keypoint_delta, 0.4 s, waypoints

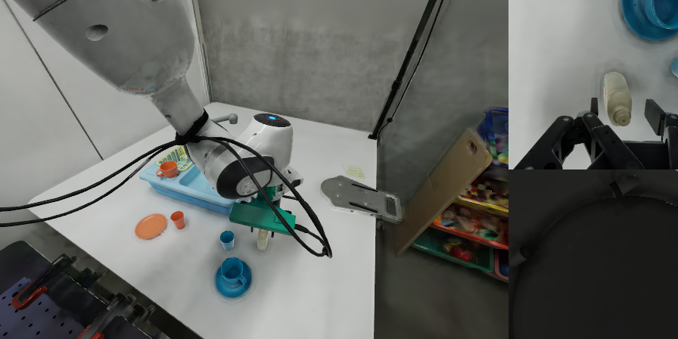R 23 490 323, -3 100 -1, -97 -2 26, 56. Camera 564, 0 63 78, 100 0 0

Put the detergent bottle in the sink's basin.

R498519503466497512546501493
